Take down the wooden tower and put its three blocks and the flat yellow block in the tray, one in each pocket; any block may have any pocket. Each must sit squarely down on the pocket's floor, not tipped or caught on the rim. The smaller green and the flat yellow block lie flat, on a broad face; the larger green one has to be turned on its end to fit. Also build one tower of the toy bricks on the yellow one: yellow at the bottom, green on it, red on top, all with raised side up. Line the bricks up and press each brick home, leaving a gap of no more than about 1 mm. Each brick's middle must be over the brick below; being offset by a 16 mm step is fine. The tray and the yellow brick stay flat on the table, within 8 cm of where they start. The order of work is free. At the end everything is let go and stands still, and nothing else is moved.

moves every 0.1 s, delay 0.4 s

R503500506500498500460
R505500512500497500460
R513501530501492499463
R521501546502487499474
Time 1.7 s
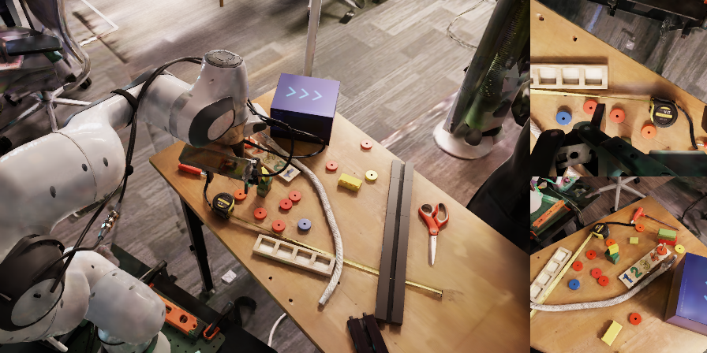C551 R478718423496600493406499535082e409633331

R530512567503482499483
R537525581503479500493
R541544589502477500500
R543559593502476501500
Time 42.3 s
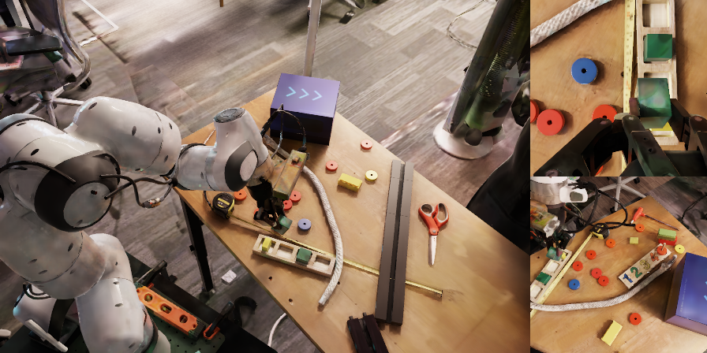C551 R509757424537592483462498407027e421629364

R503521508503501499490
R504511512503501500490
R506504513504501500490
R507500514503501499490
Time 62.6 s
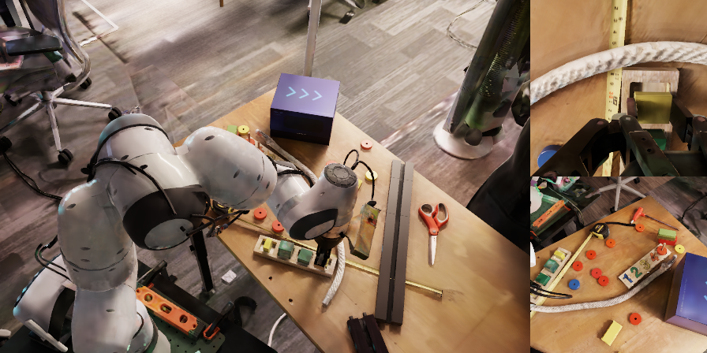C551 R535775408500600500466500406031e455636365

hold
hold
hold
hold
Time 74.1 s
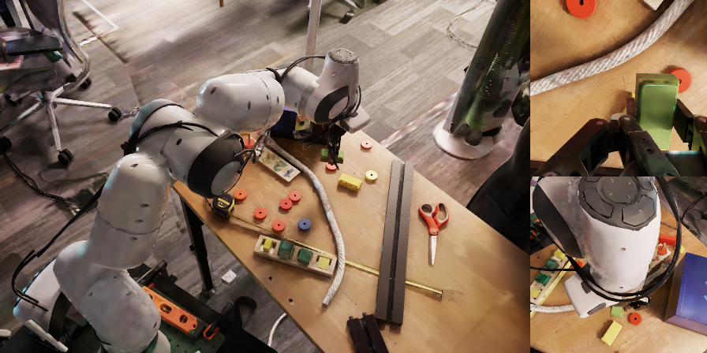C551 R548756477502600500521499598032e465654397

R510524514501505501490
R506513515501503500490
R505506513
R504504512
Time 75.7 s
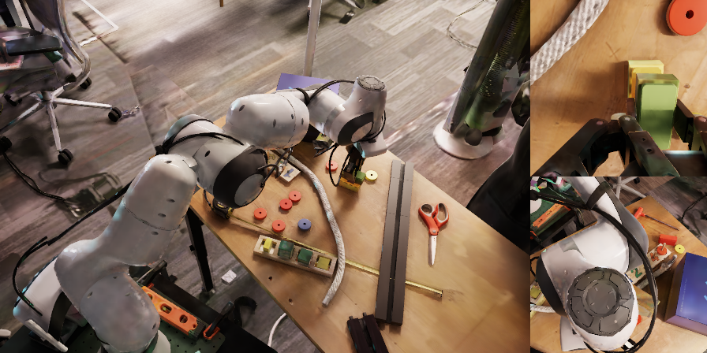C551 R563773475500600500551500586032e475668402

R498499499
R499499499
R499499499
R499499499
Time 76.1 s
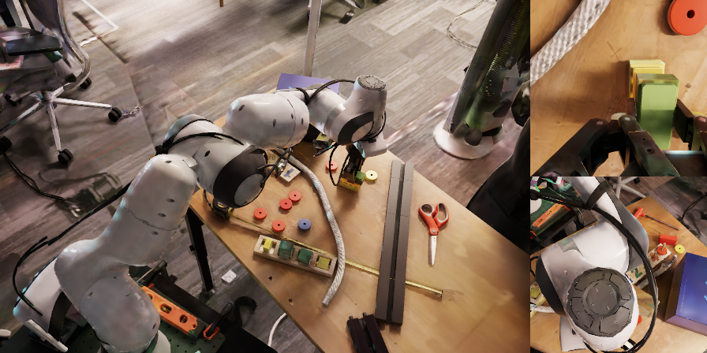C551 R563773475500600500551500586032e475668402

R498499499
R498500499501499500490
R497500499
R497501499
R496501499500498500490
R496501499
R495502499
R495502499500497500490
R496502498500497500490
R496502498501497500490
R497502498501497500490
R497503498
R498503499
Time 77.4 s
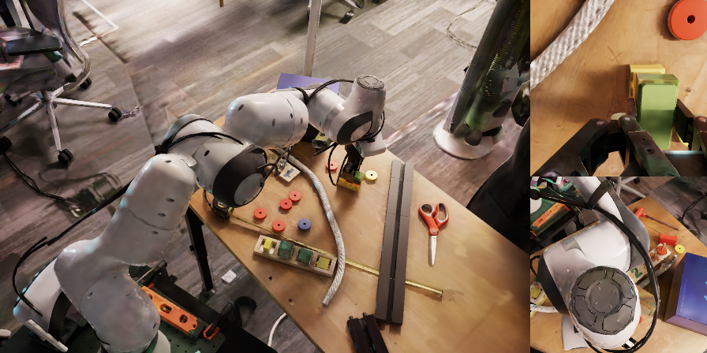C551 R562773475500600499550501586032e474668403

R498504499
R499504499
R499504500
R499504500
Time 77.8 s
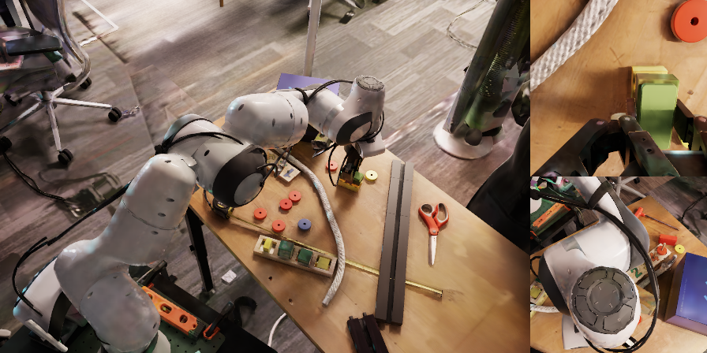C551 R561773475499600499550501587032e474668403

R500505501
R500504501
R500504501
R501504501
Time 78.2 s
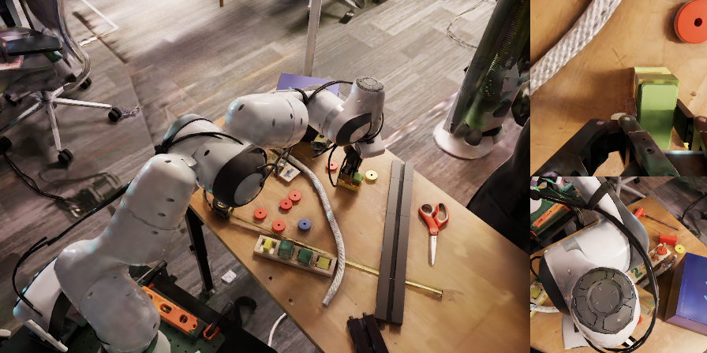C551 R561774475499600499549502587032e474668403

R501503501
R500503501
hold
R499502500
R499502500
R499502500
R499502500
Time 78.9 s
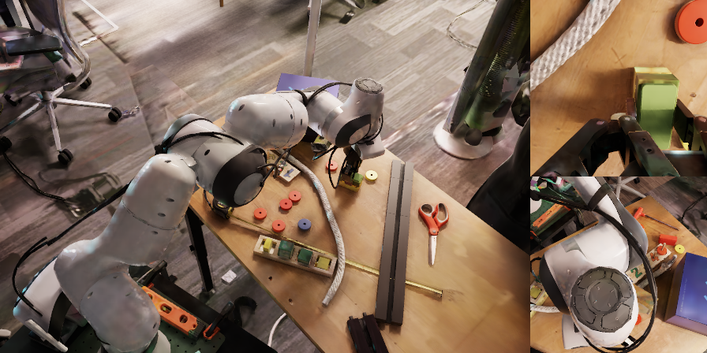C551 R561775475500600500548500588032e474668403

hold
hold
hold
hold
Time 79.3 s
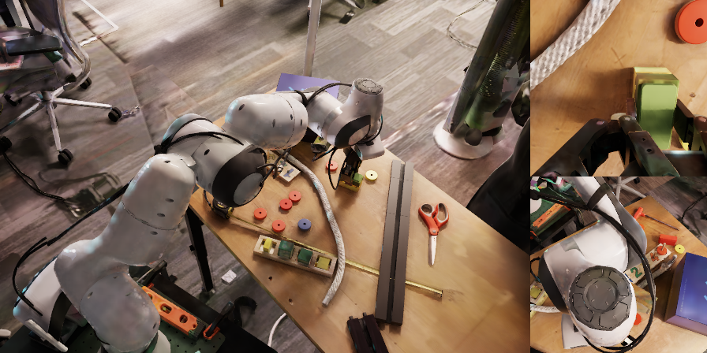C551 R561775475500600500548500588032e474668402

R499503500
R499505500
R499507500
R499509500
R499509500
R499509500
R499509500
R499509500
R499506500
R501501501
R501500501
R501499501
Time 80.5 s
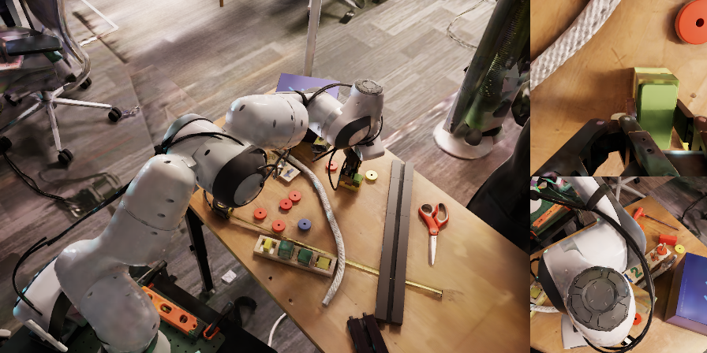C551 R561775475500600501548500588032e474668402

R501499501
R501500501
R501500500
R501500501
R501500501
R501500501
R501500501
R501500501
R501500500
R501500500
R501500501
R501500501
R501500500
R501499500499500500518
R501499500499500500518
R501499500499500500518
R502497501500500500510
R504493502
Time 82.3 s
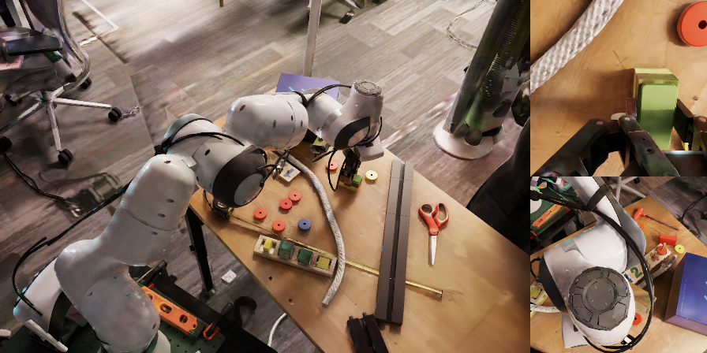C551 R561776475500600501548500588032e474668402

R504491502
R503492501
R501495499
R500497498
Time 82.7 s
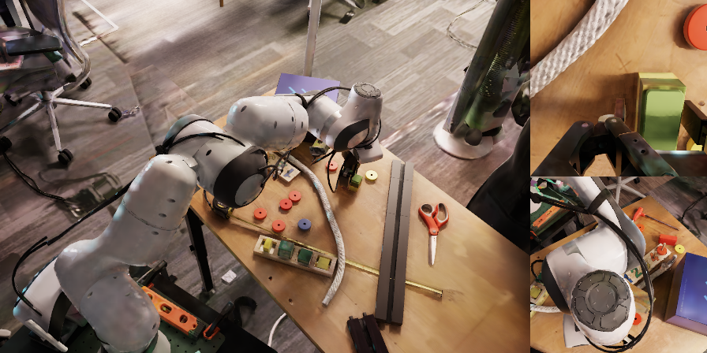C551 R560778474499600500548501588050e475669403

R499499497
R500499497
R500499498
R500499498
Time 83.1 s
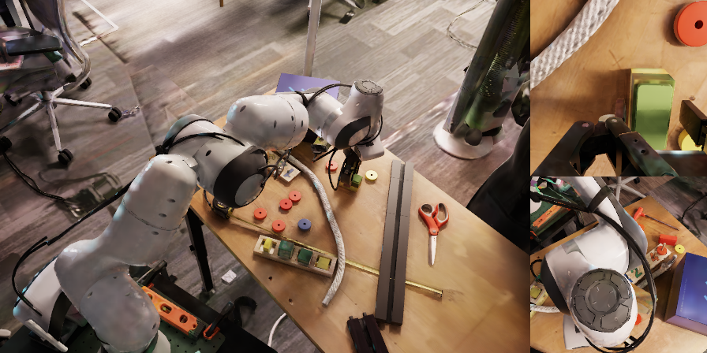C551 R561776476500600501548500588050e475669403

hold
R499493499
R499486499
R495468501
R492452503500499500500
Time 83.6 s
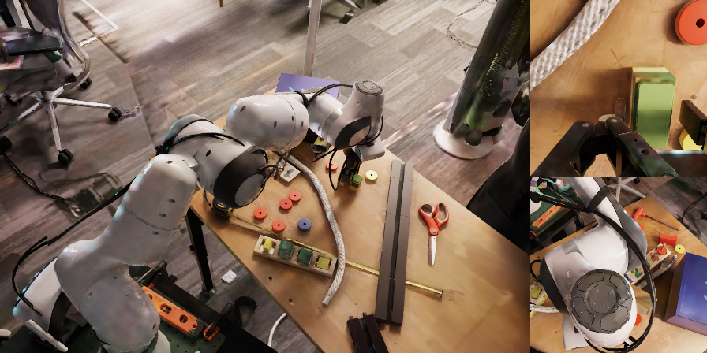C551 R561776475499600500548500588050e475668402

R479441510500497499532
R466437516500496499532
R447451525499493499529
R432467529499492499520
R421487531498492499511
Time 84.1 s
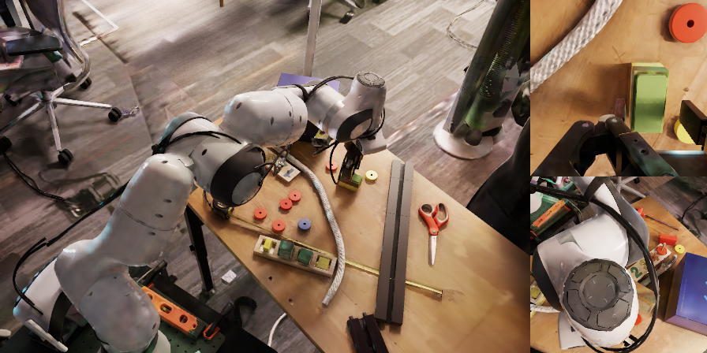C551 R560767475499600500548500588051e473665401

R417499531498492499500
R417504530498492499500
R420504530499491498500
R423503531500491497500
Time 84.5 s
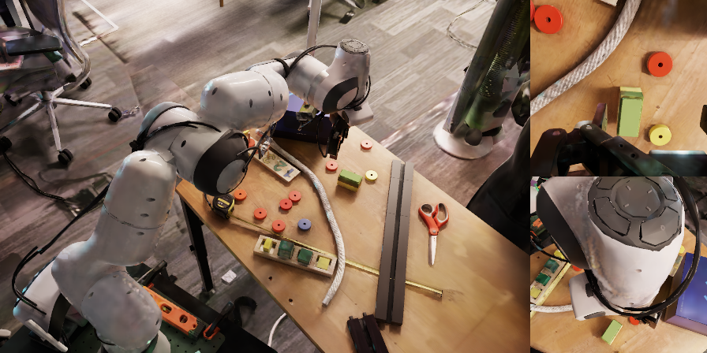C551 R547751485499600502541499591081e465657401

R424502532501492497500
R424502533501492497500
R425502534501492497500
R427512534501492496500
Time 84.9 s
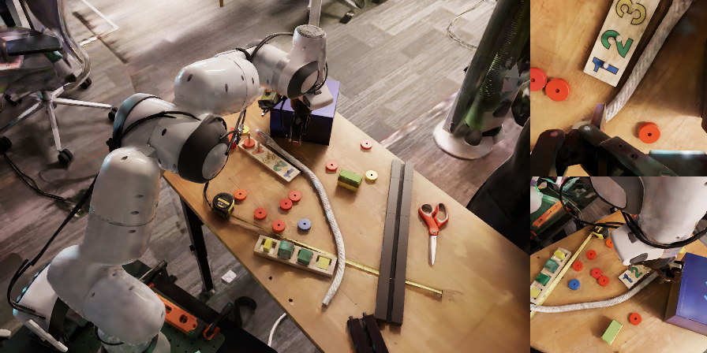C551 R518751498497600499529502596082e455652403

R429521535502492496500
R439536531502493497500
R449548528502494497500
R468547521502497497500
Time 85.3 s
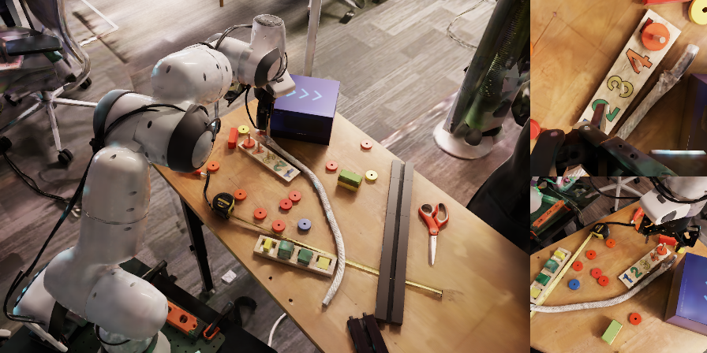C551 R497751508497600498521502598082e448651405

R482541516502498497500
R494526511
R500513508
R501505507502501498500
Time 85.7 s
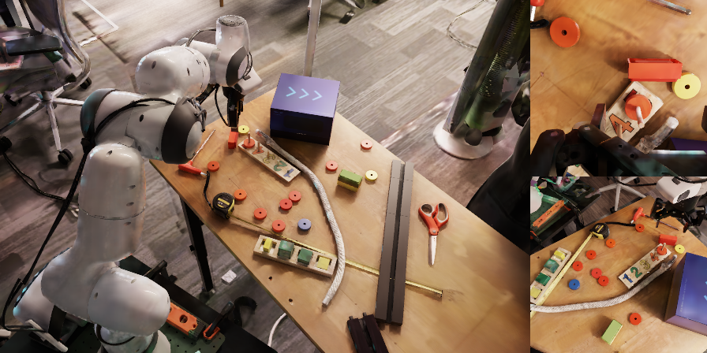C551 R476759516498600499512502599082e443653409

R501503506502501498500
R500503505
R499503503
R499504502
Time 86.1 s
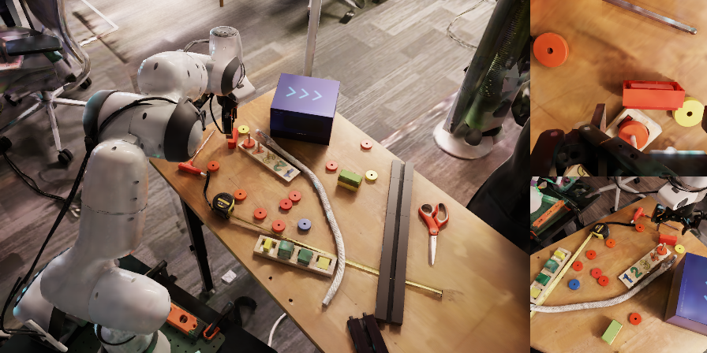C551 R473767518498600498511502599082e443656412

R500503501
R500502500
hold
hold
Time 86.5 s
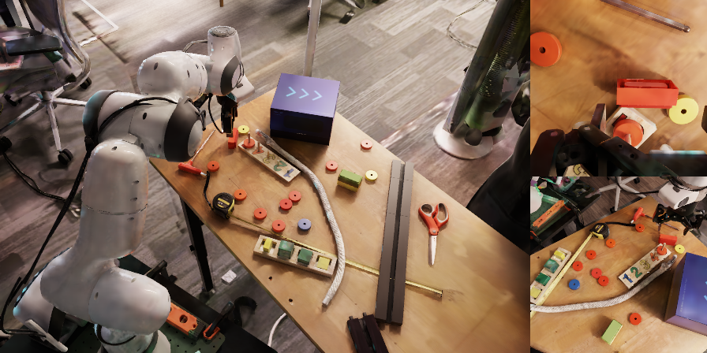C551 R473767519500600500511500599082e443656412

hold
hold
R501504499
R501509499
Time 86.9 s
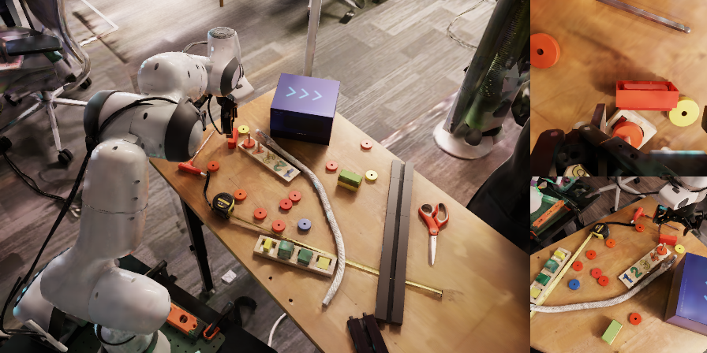C551 R473767519500600500511500599082e443656413

R501521499500501500500
R500532498
R500533498
R500529498
R501517499
R501507499
R502501499
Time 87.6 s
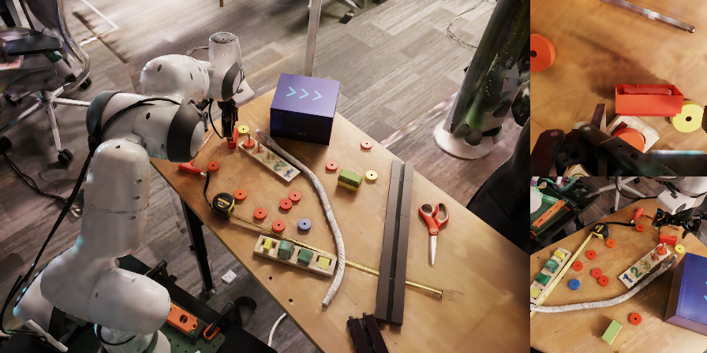C551 R474773519500600500512500599082e444658414

R502499499
R502498499
R502499499
R502499499
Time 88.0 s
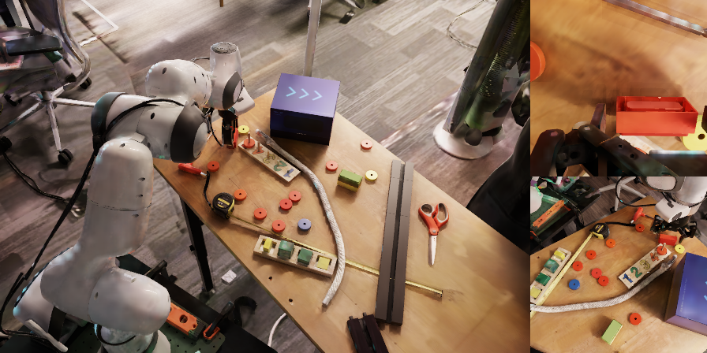C551 R473779519499600500512500599082e444661416

R502499499
R501499499
hold
hold
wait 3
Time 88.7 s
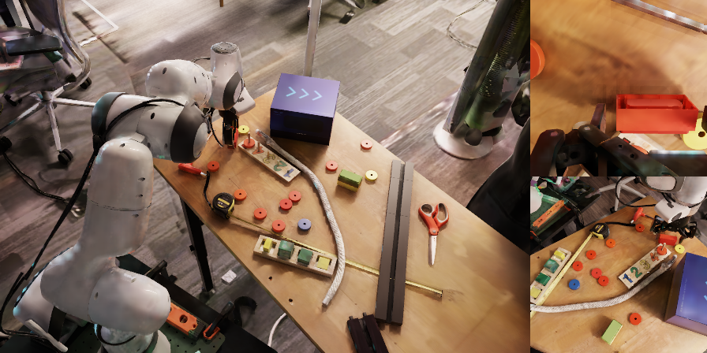C551 R474779519499600500513500599082e444661416

hold
hold
hold
hold
hold
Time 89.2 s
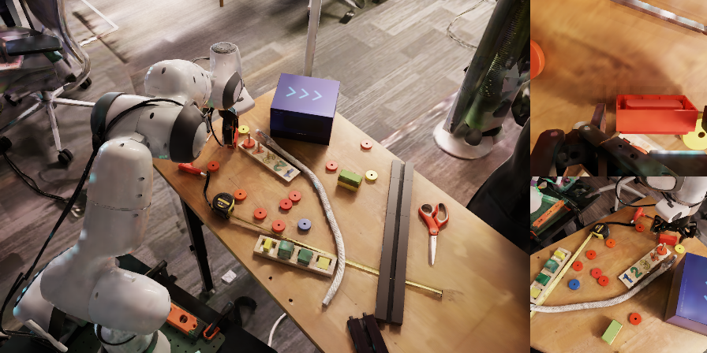C551 R474779519500600500512500599082e444660416

hold
R499499499
R499498499
R499498499500500500460
R499498499500500500460
R499499498500500500460
R499499498499500500460
R499501498499500500460
R499501498499500500460
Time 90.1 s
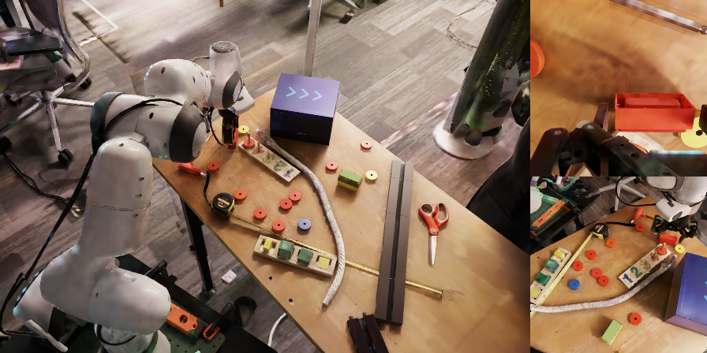C551 R474778520500600500512500599074e444660416

R500500498499500500460
hold
hold
hold
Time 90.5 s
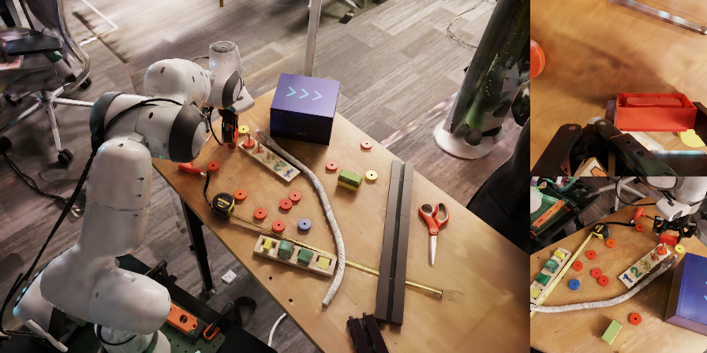C551 R474778519500600500512500599064e444660416

hold
hold
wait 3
R500494501
R500488501
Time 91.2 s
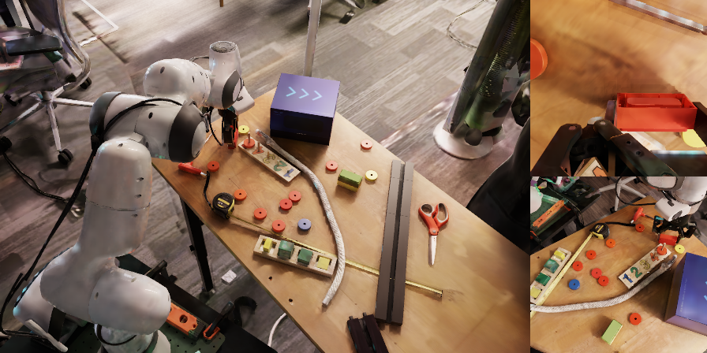C551 R474778519500600500513500599064e444660416

R500474500501497500490
R501462499501494500490
R501464495501485500490
R501471490501476501490
R502485483500464501490
R502495477500455502490
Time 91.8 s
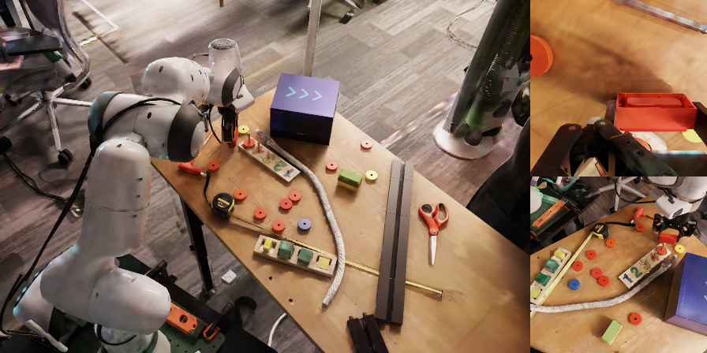C551 R474775519500600499512501599064e443658415

R503500474500449502490
R503501474501446502490
R503499475503445502490
R502498476503444502490
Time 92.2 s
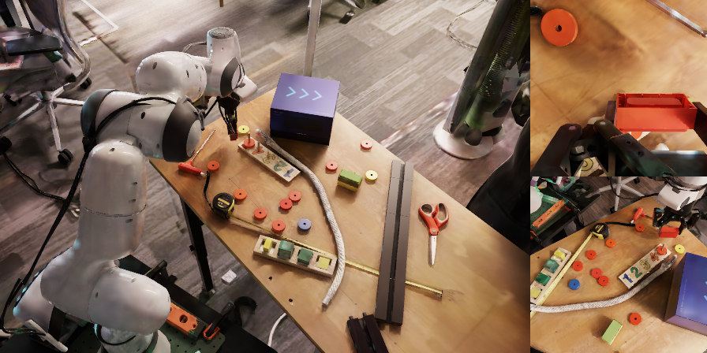C551 R475766516501600499488501599064e443654410

R502497476503443501490
R502497477504443501490
R502497477504443501490
R503497477504443501490
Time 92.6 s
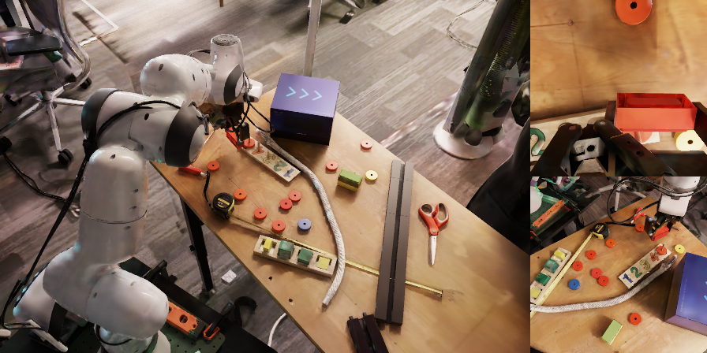C551 R476767508500600497439503580064e445650405

R504497478504443501490
R504497478504443501490
R504496479504443501490
R504496479504443501490
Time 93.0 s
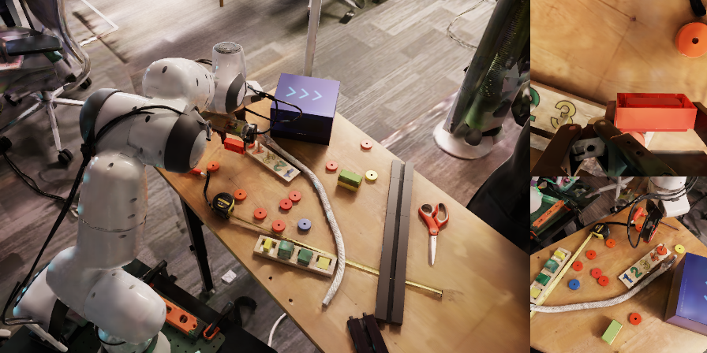C551 R477767500500600496406501534064e447646399

R504500481505447501490
R504504483505450500490
R504516488505459500490
R503526492505466500490
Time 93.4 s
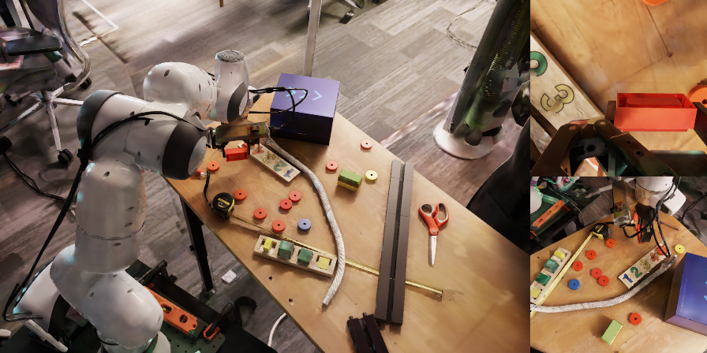C551 R478767490499600495404498471064e448643394

R502526499505478500490
R501524505505486501490
R501516510505492501490
R502509513505495501490
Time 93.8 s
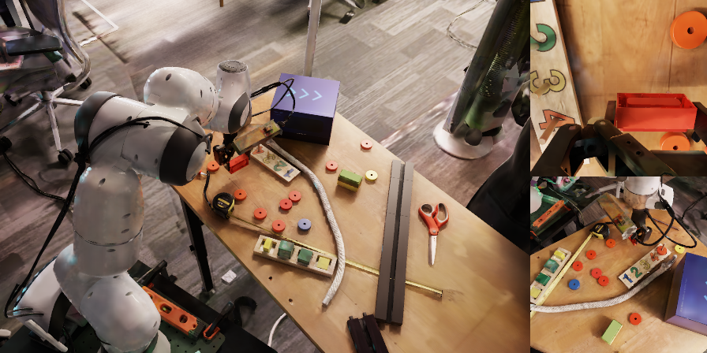C551 R479771483500600496425497433064e448641391

R502504514505497501490
R503502514505497501490
R503502513505498500490
R503502513505498500490
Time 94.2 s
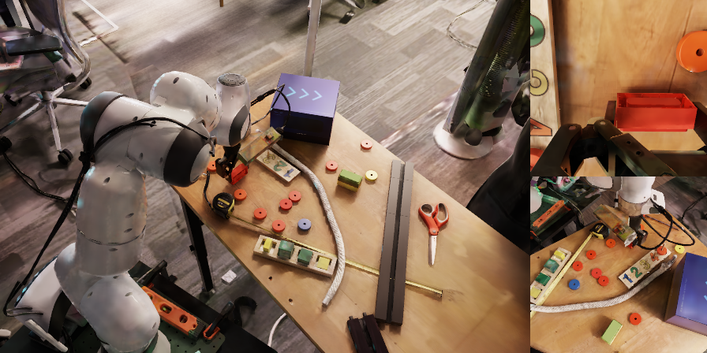C551 R479776481500600496432497427064e450642391

R502503511504498501490
R501503509503498501490
R501503509503499501518
R501502509503499501518
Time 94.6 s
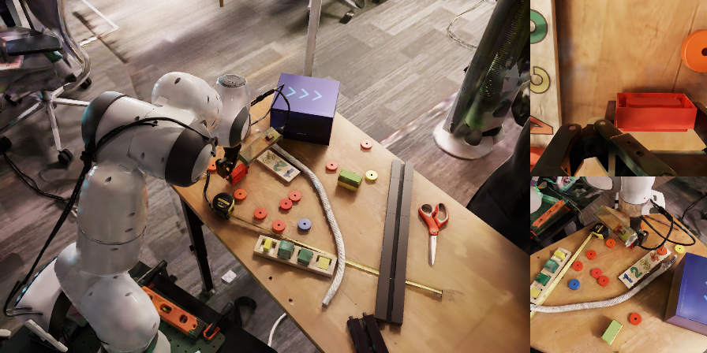C551 R479777482501600497433498426064e450643391

R501501508502499501518
R501501507502499501511
R501500507
R501501506
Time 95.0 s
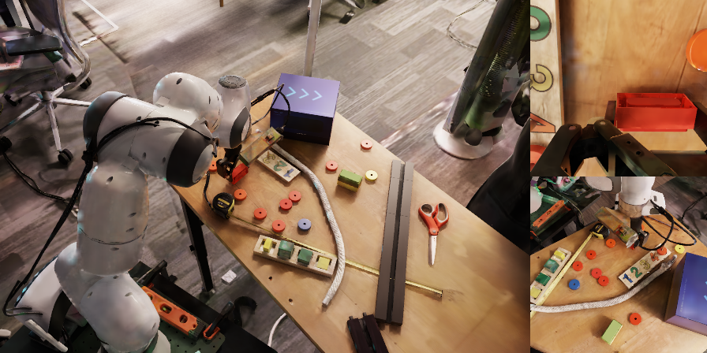C551 R479778483500600498434499425071e451643392

R501501505
R501500504
R500500502
hold
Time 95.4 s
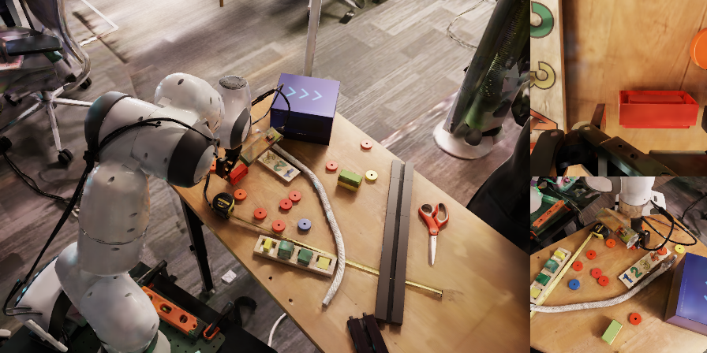C551 R479778483500600499434500425082e451643392

hold
hold
hold
hold
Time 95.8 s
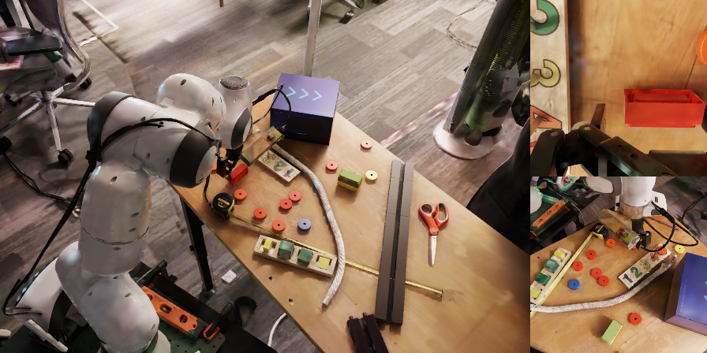C551 R479778484500600500434500425082e452644392

R500499499498500498500
R500499499497500496500
R500499499492500491500
R501499498488501487500
R501498498484502482500
R503498499482502479500
R504498500480502476500
R506498501480502475500
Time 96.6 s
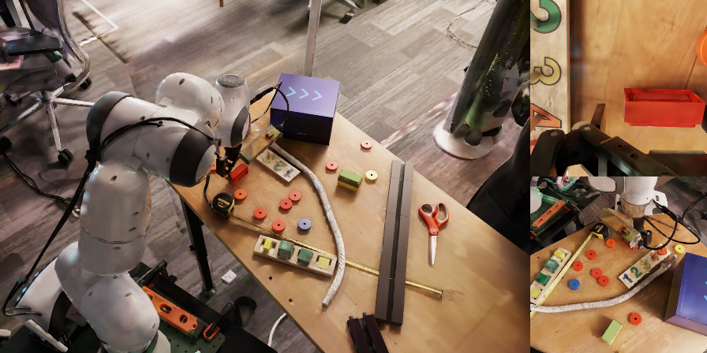C551 R479778484504600497435500424082e451644393

R508498502480502475500
R509498503481503474500
R510498503481503474500
R510498504481502474500
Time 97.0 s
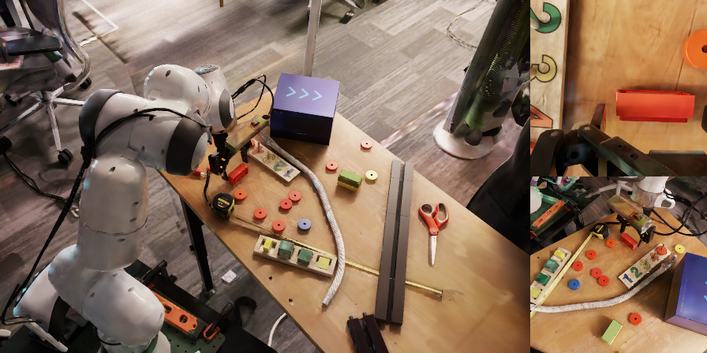C551 R478777483525594477436498423082e446647401

R509498505482502475500
R508497505484502477500
R508497506488502481500
R508496506492502485500
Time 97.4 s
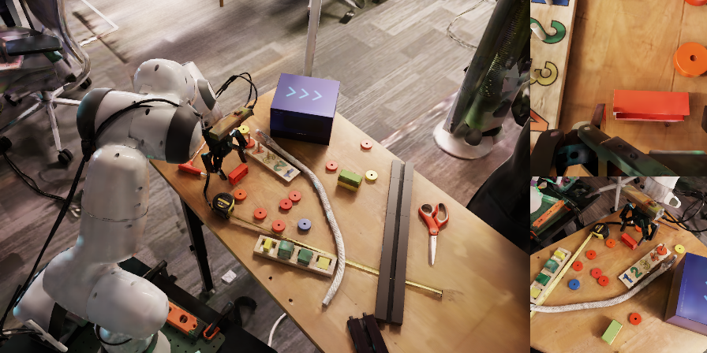C551 R478776482543581461436497423082e442653409

R508495505496502489500
R508494504498502492500
R507493503499502494500
R506492502500501494500
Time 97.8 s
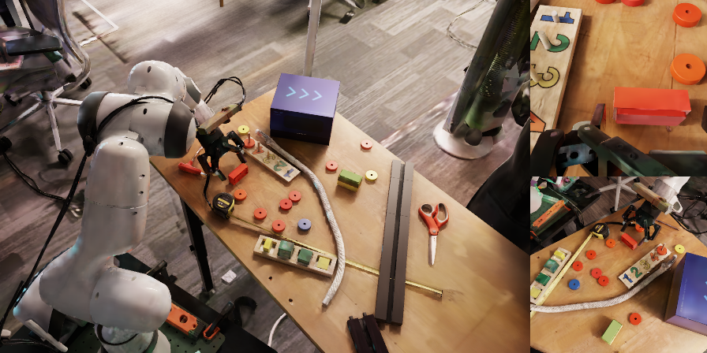C551 R479777482557564449436496424082e438662419

R505492501500501495500
R502494501500500496500
R501497500
hold
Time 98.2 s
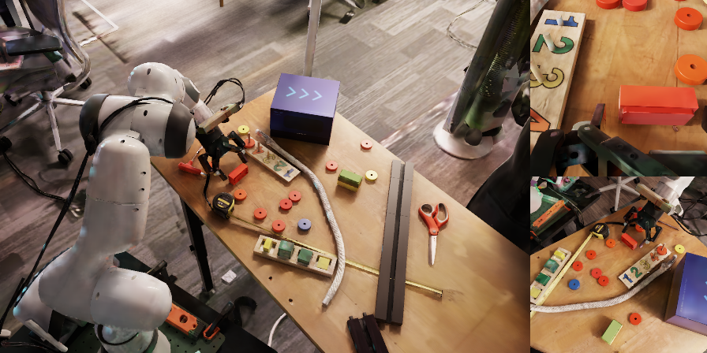C551 R480777483559561447435497424082e437665421

hold
hold
hold
hold
